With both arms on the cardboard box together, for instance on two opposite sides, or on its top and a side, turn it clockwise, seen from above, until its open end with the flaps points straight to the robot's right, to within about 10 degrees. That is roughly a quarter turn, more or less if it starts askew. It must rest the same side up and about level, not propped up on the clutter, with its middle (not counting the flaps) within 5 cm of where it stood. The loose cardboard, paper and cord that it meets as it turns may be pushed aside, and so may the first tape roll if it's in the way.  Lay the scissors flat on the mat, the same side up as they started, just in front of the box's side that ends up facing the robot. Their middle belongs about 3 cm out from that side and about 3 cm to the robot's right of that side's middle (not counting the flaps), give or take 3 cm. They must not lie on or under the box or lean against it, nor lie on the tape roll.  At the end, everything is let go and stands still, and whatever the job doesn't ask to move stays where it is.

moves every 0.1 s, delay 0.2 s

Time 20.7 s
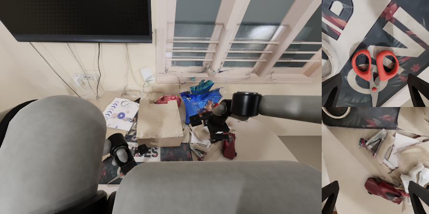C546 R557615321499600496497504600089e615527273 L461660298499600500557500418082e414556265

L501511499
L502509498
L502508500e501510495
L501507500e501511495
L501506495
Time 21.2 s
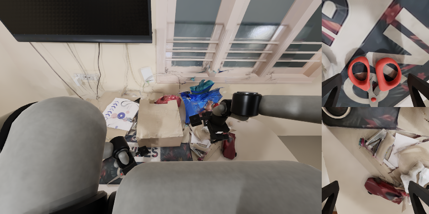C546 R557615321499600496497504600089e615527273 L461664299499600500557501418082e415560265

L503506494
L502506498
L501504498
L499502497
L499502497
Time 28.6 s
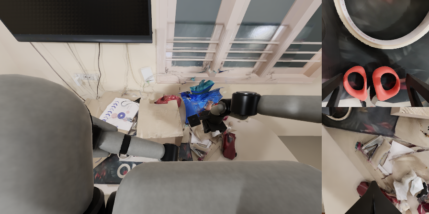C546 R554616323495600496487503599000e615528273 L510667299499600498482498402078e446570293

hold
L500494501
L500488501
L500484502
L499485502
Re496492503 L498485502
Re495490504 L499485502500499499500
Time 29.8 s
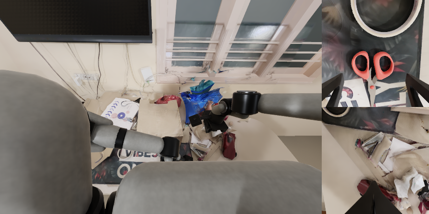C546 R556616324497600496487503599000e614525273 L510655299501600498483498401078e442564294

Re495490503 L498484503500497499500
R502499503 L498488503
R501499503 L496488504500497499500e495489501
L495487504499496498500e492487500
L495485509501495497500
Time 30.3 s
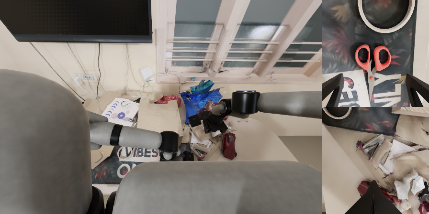C546 R555616323496600496487504599000e613523274 L510648299503600496488496401078e439561293

L496486508501495497500
Re496493503 L495486504500495498500
Re496493503 L495486505500495498500
R500498502 L494487504499495498500e491486497
R499498502 L494492503499497499500e494487500
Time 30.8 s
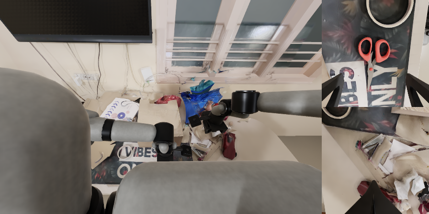C546 R556617323496600496487504599000e612522274 L508642301507600494495495400078e435557292

L494491508501497498500
L494490508501496497500
L492488508500495497500
L492488507499495498500e491483496
R501502498e496494502 L492488507499495498500e492481497
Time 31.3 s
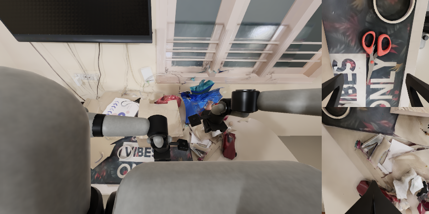C546 R555616324496600497487503599000e612521274 L504636303511599494503493400078e430551290

Re496494502 L492488510501496497500
R500499502 L491489510500495498500
R499499502 L494491506500497498500
R498501502500497500500 L494493505500497498500
R497502505500495501500 L492492506499496498500
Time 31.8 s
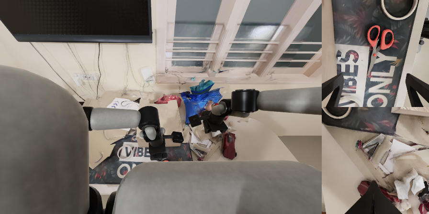C546 R556616323496600496487504599000e611520275 L500631307515599493511491401078e426544287

R497503506500493502500 L491491509499495498500e494483494
R499504503500494501500 L493492508500496498500e495483495
R498503504500494501500 L490493510500496498500
R497504504499494501500 L488494509499495498500
R498504505499493501500 L487492509499494498500
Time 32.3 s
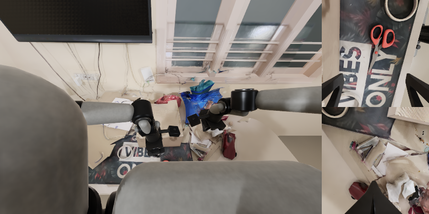C546 R554617327494600498478501597000e611520276 L497627309520598492516488402078e424539284

R498502505500494501500 L490492510500495498500
R497504505499493502500 L490495509499496499500
R495505506499491503500 L491496510499496498500
R496506508500490502500 L489496512500495498500e498487495
R496505506499491502500 L488497511500495498500e498487495
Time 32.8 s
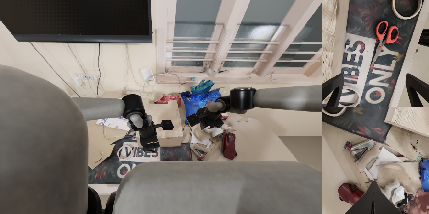C546 R552618330491600497465499594000e610521277 L492624313523597491523486404078e421534280

R495505507499491502500 L488496512500495499500
R495505508500490502500 L489496511499495499500
R495506507499489502500 L489496512500495498500
R496505506499491502500 L490497511500495498500
R496505507499491502500 L489499510499495498500
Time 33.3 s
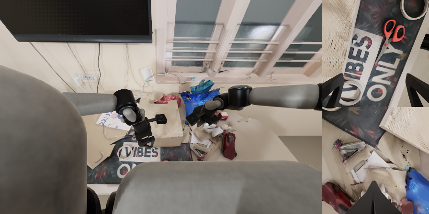C546 R549620335487599497449496586000e609524280 L487622318527596492530484406078e419530278

R495505507499490502500 L490500511499495498500
R495505508500490502500 L488501512500495498500
R495505506500490503500 L490501511500495498500
R495506506499490503500 L490502509499495499500
R495506507499491502500 L490502509499495498500
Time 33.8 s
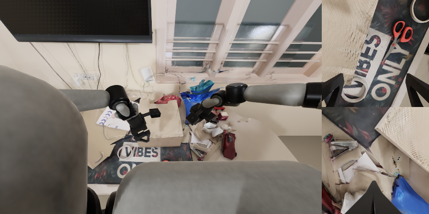C546 R546621339484599495435493576000e608527284 L482621323530595494537483409078e418528276

R495505507500490502500 L490502510499495498500
R494505506500490502500 L489502509499495498500
R495505507499491502500 L490503509499495498500
R495505507499490502500 L490505510499495498500
R495505508500490502500 L490506510499495498500
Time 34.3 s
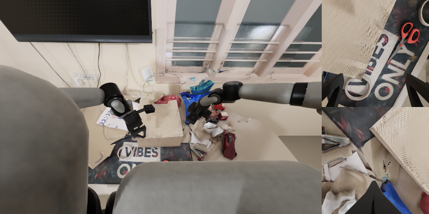C546 R543623344480598492423490563000e605531288 L477621328533594496544481412078e418528275

R495505506500490502500 L491505509499495498500
R494505506499490502500 L492504509499495498500
R494505507499490502500 L490504510499495498500
R494506508500490502500 L491505510499495498500
R494505506500490502500 L492505509499496498500
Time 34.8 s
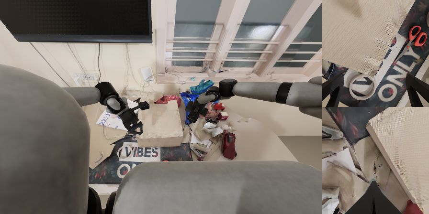C546 R541625348478597490414486550000e602535292 L473623333535593497550479416078e417529275

R494505506499490503500 L492505509499496498500
R493505507499490503500 L492505510500495498500
R494505508500490502500 L492506510500495498500
R493505505500490502500 L493506509500496498500
R493504507500490502500 L493505510499496498500
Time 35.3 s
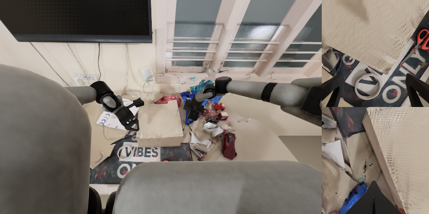C546 R538627353476596486407481532000e596541298 L467625339538592500557476421078e417531276

R493505507499490503500 L494505510499495497500
R491504507499490503500 L493506510499495497500
R491504506500491503500 L493506509499496498500
R493502503500494502500 L497504505
R495501500 L498503505
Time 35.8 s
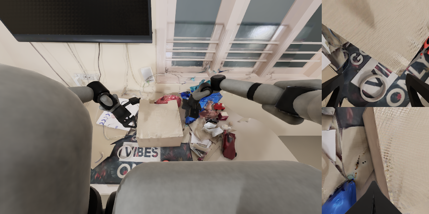C546 R536629357476595482404478515000e589547303 L462627344541591502562474426078e417533277

R498500499 L497504506500499499500
L494504508
L495504507
L496504506
L496504506500499499500
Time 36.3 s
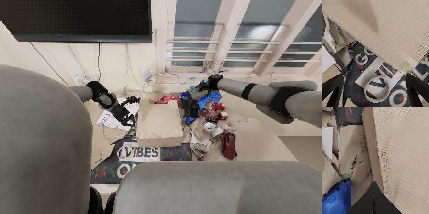C546 R535630358476595481403478512000e586548305 L460628346541591502564473428078e418534278

R498500499 L496504505
L497504504
L498503504
L498503504
L497503504
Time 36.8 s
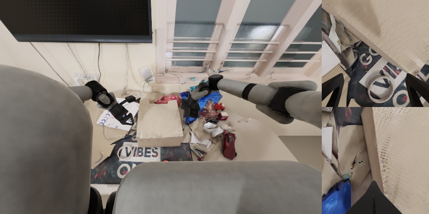C546 R535630358475595481403477512000e586548305 L458629349542591503564472428078e418535279

L497504504
L497503504
L497503504
L497503504501499499500
L497503504
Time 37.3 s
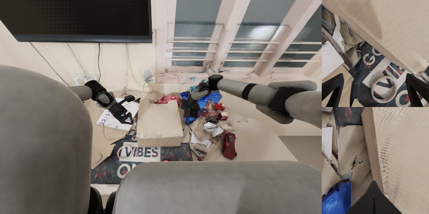C546 R535630358475595481403477512000e586548305 L456629351542591503564472428078e419536280

L497504504
L496504504
L499502503
L500502501
hold
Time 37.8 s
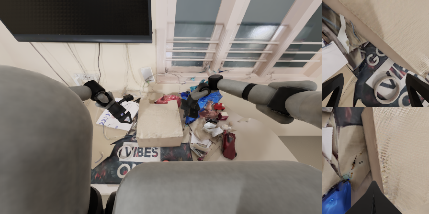C546 R535630357475595481403477512000e586548305 L454630352543590504565472429078e419536280

hold
hold
hold
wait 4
R501505500 L501506501500500500460
R501510499 L502512501499500500460
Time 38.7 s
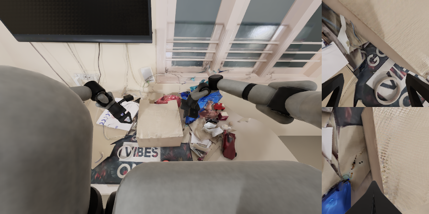C546 R535630357475595481403477512000e586548305 L454630352543590504564472429078e419537280

R502513499 L504516500499500500460
R502514499 L505516500499500500460
R501508501 L503509501500500500473
R499508500 L504508501501500500491
R498510501 L504510502
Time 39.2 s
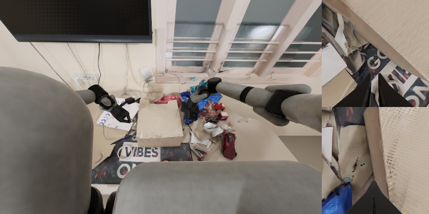C546 R536634357476595481403478512000e585551305 L455636353543590503564471429008e420540282

R498514500 L505515501
R498513500 L505514500
R495508500 L509509501
R492504501 L512505502
R493502501 L511503502
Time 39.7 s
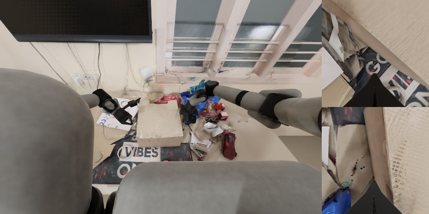C546 R535640357476595481403478512000e583555305 L458641353544590502564471429000e421544284

R495501502 L511501501
R496501502 L513501500
R497501502 L510500500
R496501501 L511499499
R494501500 L511500499
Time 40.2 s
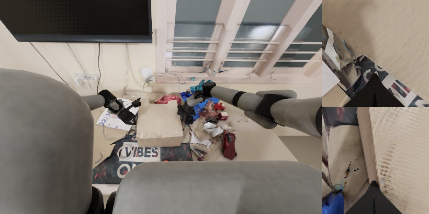C546 R531641357475595481403476511000e582556305 L463643354543590503564472428000e423546285

R496499495 L509498493
R498498488 L509496487
R498497491 L508496489
R499496492 L508498488
R498496489 L508497485
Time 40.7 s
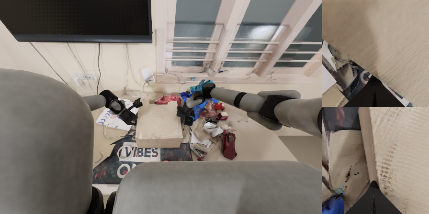C546 R531641354476595481403478512000e584555304 L465642352541591505566474429000e422546284

R498496486 L508497481
R498495487 L508497482
R498495491 L508497486
R498490496 L508492491
R497484499 L508486496
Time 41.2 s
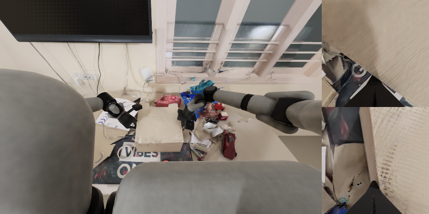C546 R531641347477595480403479512000e590553301 L465641346541591504565473429000e420543281

R496480501 L508483497
R496481501 L508481498
R497482499 L508481498
R497482498 L507481497
R497482499 L508481497
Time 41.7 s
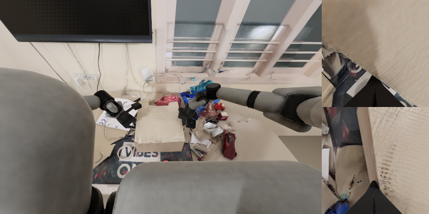C546 R531636346476595481403478512000e592550300 L465637344541591504566473429000e418540279

R497485500 L507484497
R497485499501501501500 L508484498
R497484498 L508483499
R497482498500502501500 L508481501
R497481499 L508481501
